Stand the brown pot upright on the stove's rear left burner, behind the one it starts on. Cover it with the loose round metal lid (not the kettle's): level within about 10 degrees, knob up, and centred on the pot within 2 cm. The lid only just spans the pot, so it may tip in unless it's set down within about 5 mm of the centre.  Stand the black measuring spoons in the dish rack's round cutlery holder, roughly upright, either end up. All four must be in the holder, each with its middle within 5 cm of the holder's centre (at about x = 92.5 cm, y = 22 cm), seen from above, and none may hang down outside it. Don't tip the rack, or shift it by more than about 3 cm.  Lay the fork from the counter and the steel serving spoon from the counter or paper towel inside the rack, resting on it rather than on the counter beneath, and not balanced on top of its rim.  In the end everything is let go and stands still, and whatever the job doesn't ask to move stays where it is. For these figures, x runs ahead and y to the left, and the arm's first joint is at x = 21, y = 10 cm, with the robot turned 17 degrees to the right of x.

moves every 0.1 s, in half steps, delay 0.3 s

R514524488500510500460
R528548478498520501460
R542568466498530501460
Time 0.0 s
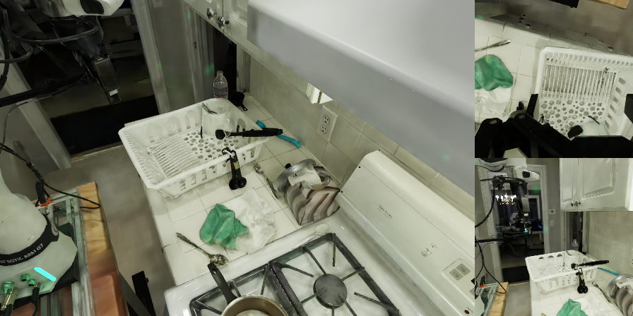C543 R428576377497599512433489574085e331527303

R540562467497526500460
R543564464497528500460
R548566464497530500469
R552572459496534501479
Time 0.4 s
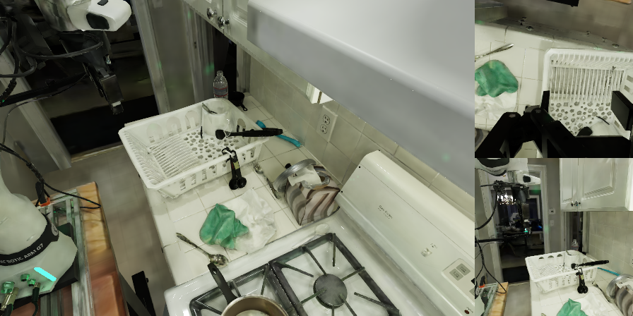C543 R431583374497599511440489580053e331526305

R543560464496528501488
R543562464496530501500
R546566465497532500500
R551574461497534500500
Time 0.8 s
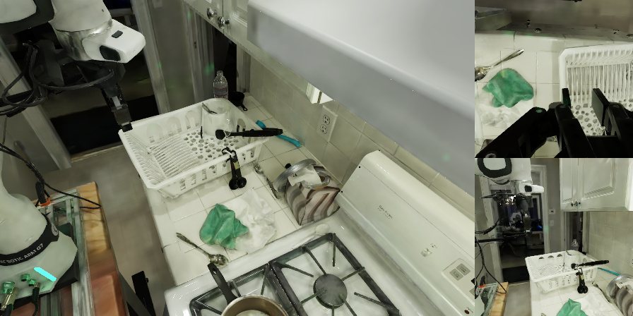C543 R437593369498599510452490587023e331525309

R543562464498528501500
R543564464497528502500
R547566462496532501500
R552574459496534501500
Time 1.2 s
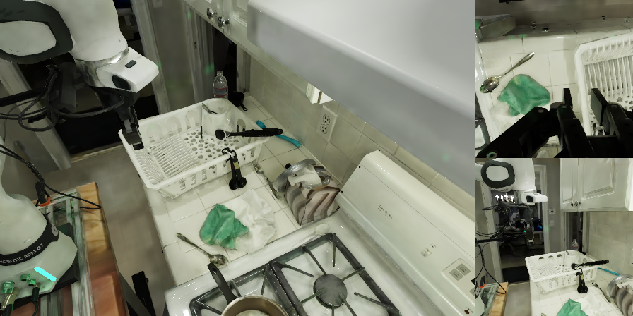C543 R443602364499600510465491593023e333522313

R542562463496528501500
R544564462497528502500
R547566462496532501500
R550574457496534501500
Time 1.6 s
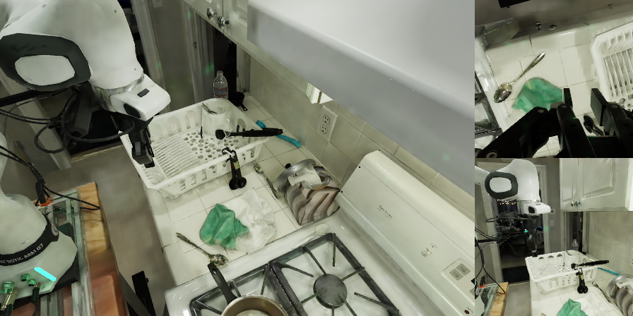C543 R448612360500600509479492597023e337519317

R542564463495528503500
R544566462495528503500
R548570461495530503500
R552576456494534502500
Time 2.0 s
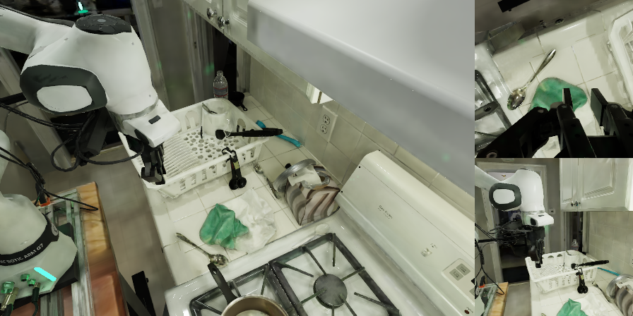C543 R454621355501600507493493599023e344515322

R544564462496528501500
R544568462495528503500
R545570460495530503500
R552576456494534502500
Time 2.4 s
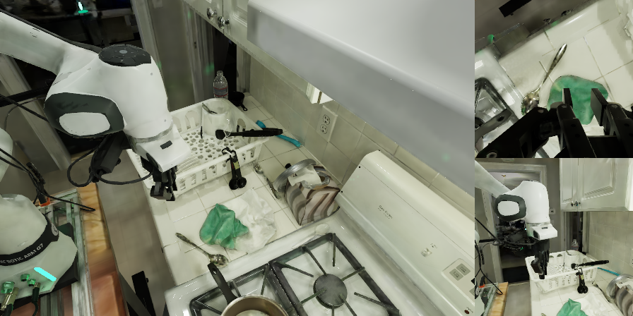C543 R460631350501600506507494600023e355512326

R547564462496528501500
R545570466495528503500
R544576469495532503500
R546584468495536503500
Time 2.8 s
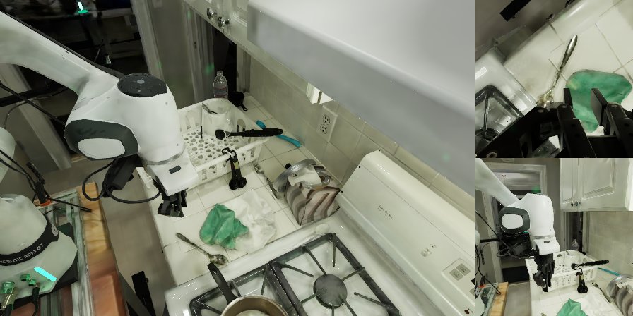C543 R465641346501600505521495598023e367510329

R539568472497528502500
R534570476495526503500
R531568481497524502500
R526564484496524501500
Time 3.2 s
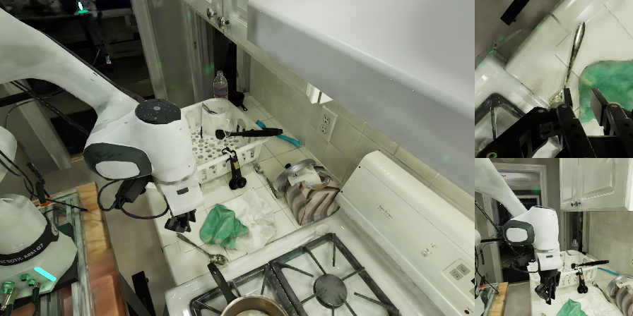C543 R469651342501600503536497593023e379510331

R521560485496522501500
R518550487496520501500
R516542488497516500500
R515528490497512500500
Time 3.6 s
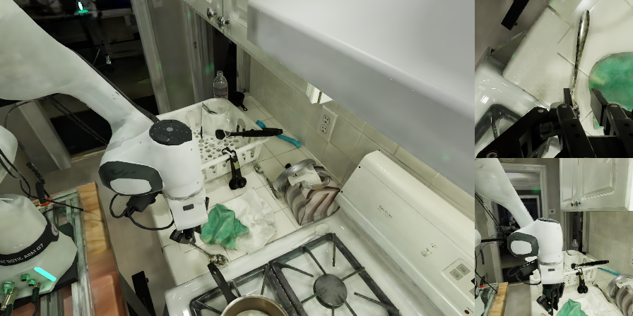C543 R471660341500600502546498589023e390511333

R515522490498510501500
R513520491498508501500
R513520491497508500500
R511522492499510498500
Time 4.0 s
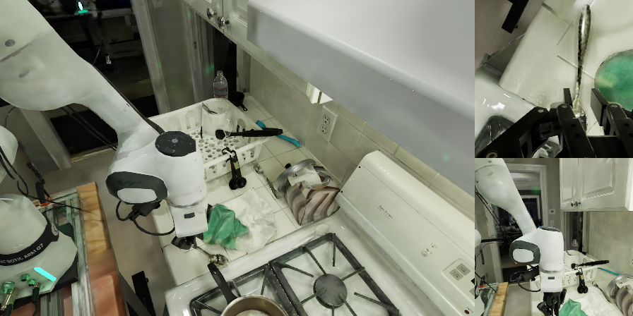C543 R471665341500600501551499586023e397513334

R511524492499510498500
R510520493497508500500
R510514493498506501500
R510508493
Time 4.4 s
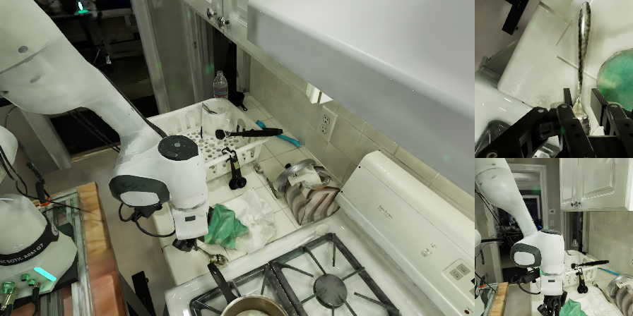C543 R472668340500600501553499585023e399514334

R513504494
R511502495
R510502493
R508502494
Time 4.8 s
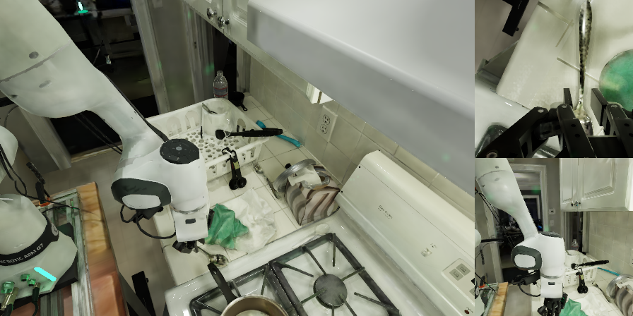C543 R472669340499600501555500584023e401514335

R504502495
hold
hold
hold
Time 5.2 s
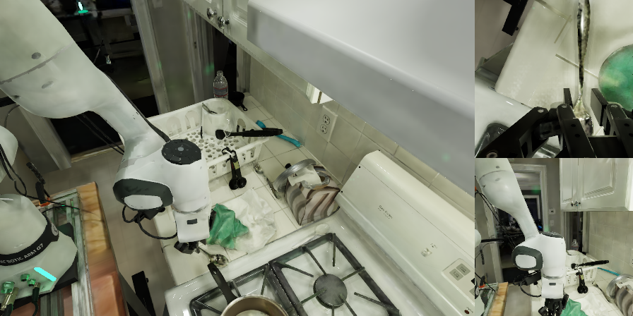C543 R473669340499600501556500583023e402515335

hold
hold
R500504503
R501508504
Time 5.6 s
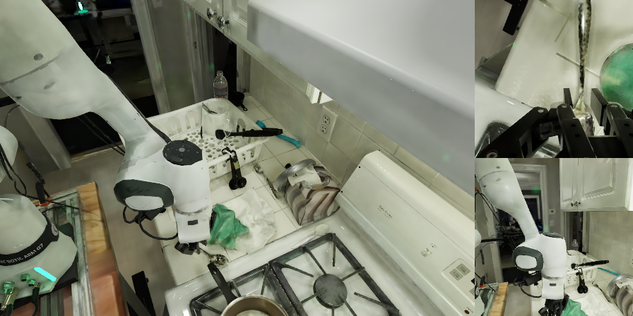C543 R473670339499600500556500583023e403515335

R500512507
R503516508
R503520508
R504520509
R503522510
R503522510
R503520510
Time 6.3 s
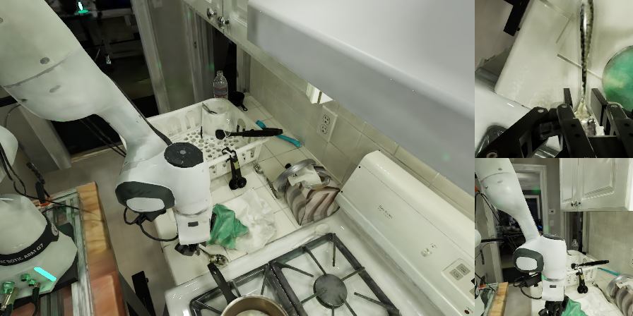C543 R473672339499600500556501583023e405516335

R503520510
R504520512
R504518512
R504514512
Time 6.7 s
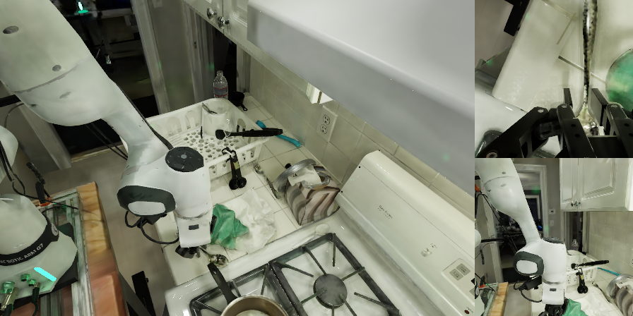C543 R473675339499600500556501583023e407517336

R504512512
R504510512
R504510512
R502508513
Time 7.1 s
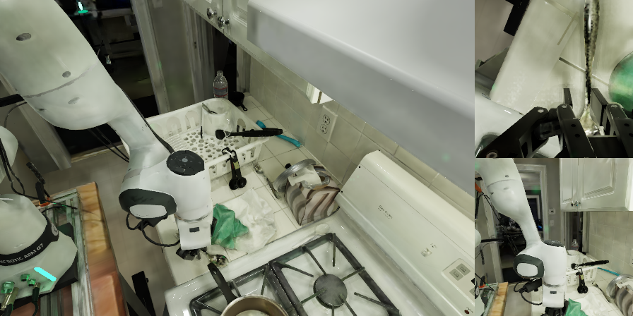C543 R473677339498600499556501583023e410518336

R502508513
R502508513
R500500500500500500500
hold
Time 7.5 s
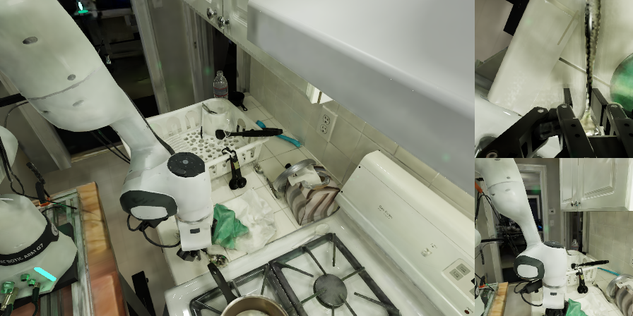C543 R473678339499600499556501583023e411519336

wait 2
R500500503500500500477
R500500503500500500477
R500500503500500500480
R498500501500500500490
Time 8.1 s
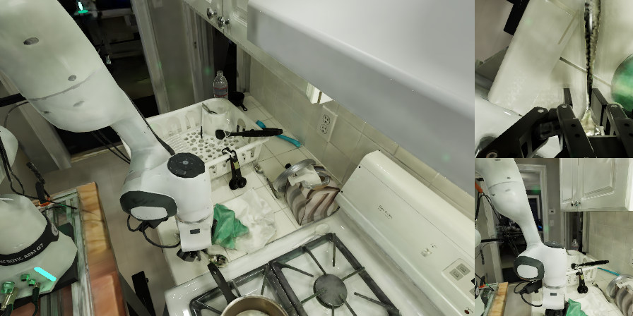C543 R473678339499600499556501583020e411519336

R498500501500500500494
R498500501500500500494
R498500501500500500494
hold
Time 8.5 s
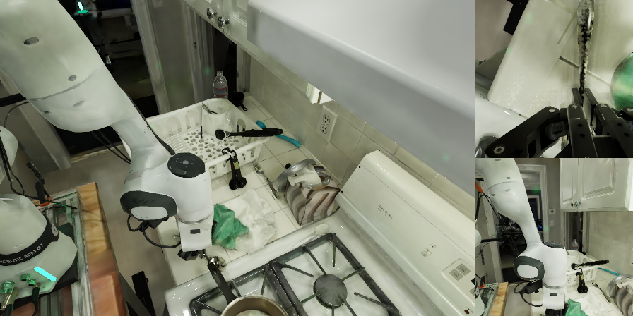C543 R473678339499600499556501583006e411519336

hold
hold
hold
hold
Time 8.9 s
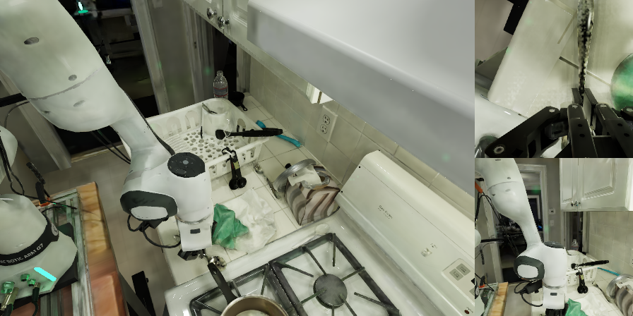C543 R473678339499600499556501583006e410518336

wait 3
R477492516
R454486532
R440450540
R432416543
R451370527
R468334510
R483312497500504497494
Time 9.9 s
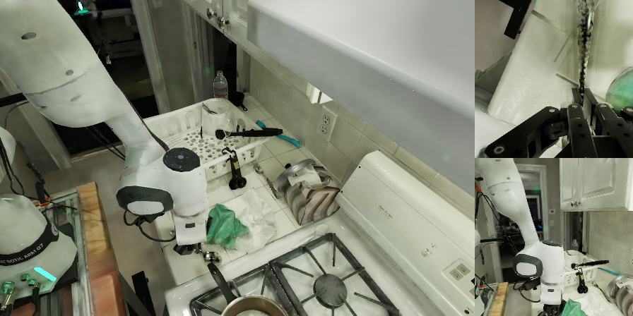C543 R467676344498600499556502583006e404516336

R486356490
R483358490499506496494
R479384525499510498494
R476394559499514498494
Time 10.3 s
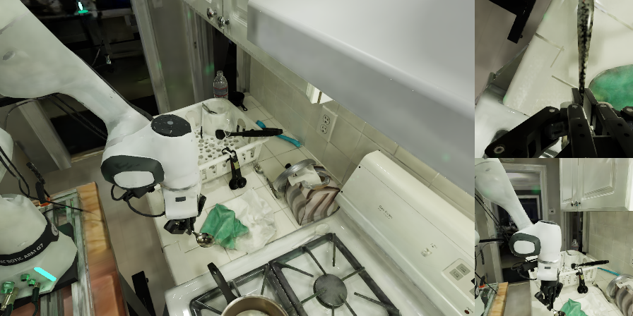C543 R466654347498600500557501582006e385510333

R480424585499512498494
R481452597499512498494
R482476599498510501494
R488488572498510501494
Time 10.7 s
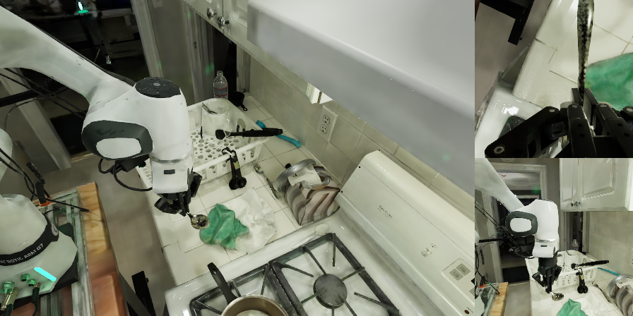C543 R464640353499600500561500579006e370509329

R490492573500510503494
R493492576500510503494
R494494588500510503494
R496496574500508503494
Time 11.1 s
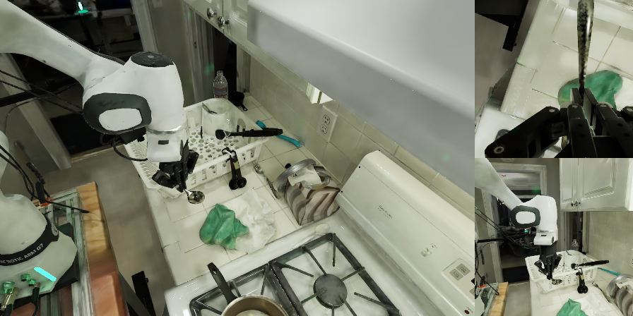C543 R461637367500600500565499576006e367509330

R497496578498508504494
R497496583500510503494
R497496593500510503494
R497498578500508503494
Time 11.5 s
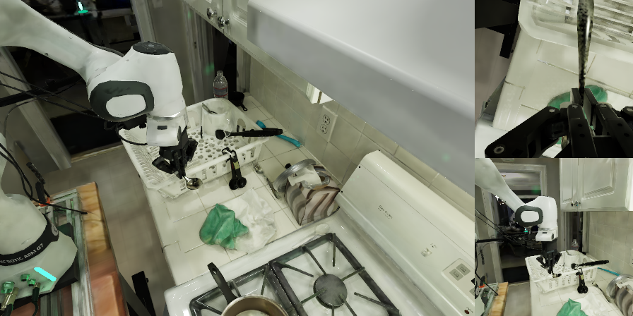C543 R459637378500600501567499574006e369509332

R496498581500508503494
R496498584500510503494
R497498596500512503494
R498498580500510503494
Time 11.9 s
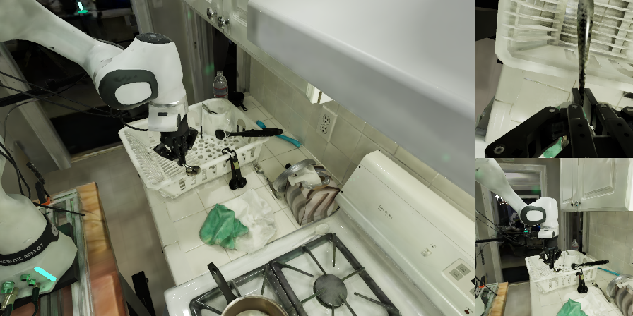C543 R457637390501600501570499571006e372509335

R497498583500508503494
R497498586500510503494
R497498596500510503494
R498498580498508504494
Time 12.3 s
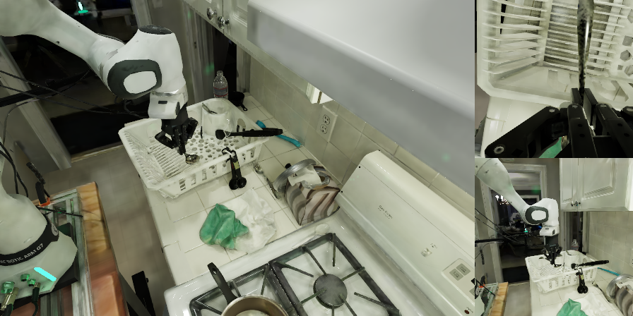C543 R456637402501600501573499568006e376510339

R499512579498508504494
R501524578497508502494
R500534583497508502494
R503528569498506501494
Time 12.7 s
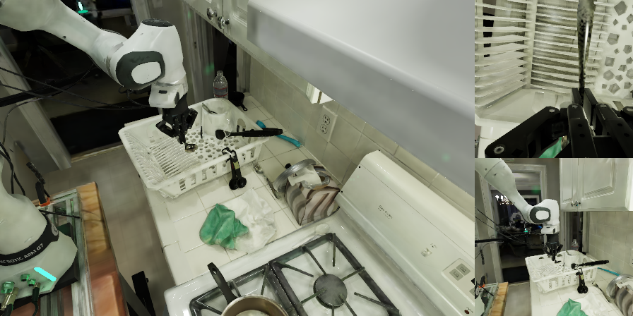C543 R454637415500600502576498564006e381510343

R508546560
R511562551499504498494
R513558540
R512556531
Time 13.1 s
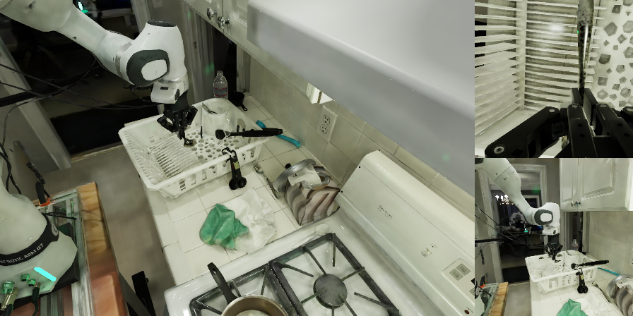C543 R452642424499600501579500562006e388512348

R513550525
R514544520
R513542515
R514542512
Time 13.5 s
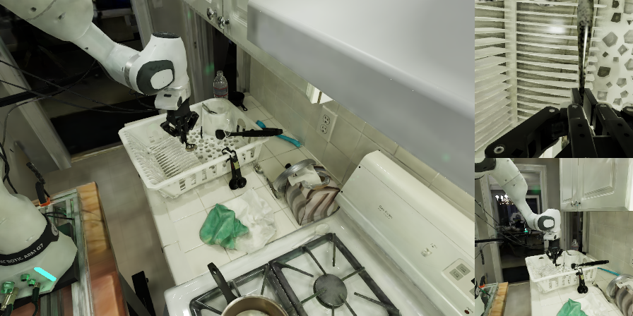C543 R451651428499600500580501561006e395515352

R515542511
R516540508
R516536508
R516530508
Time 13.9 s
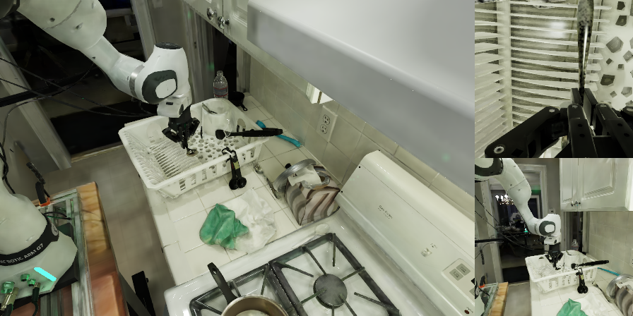C543 R451658428498600500580501561006e400517355

R515518511
R515514511
R517512510
R516514508
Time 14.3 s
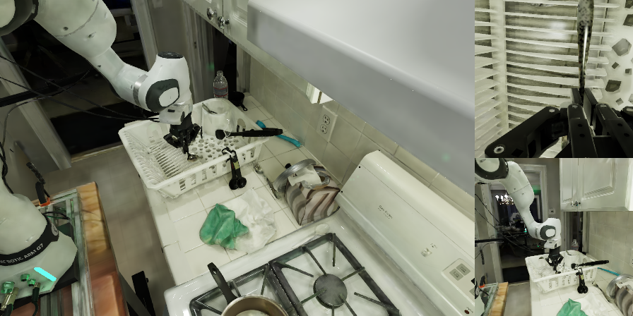C543 R451664428498600500580502561006e403519357

R516516508
R516514508
R514510510
R516504508
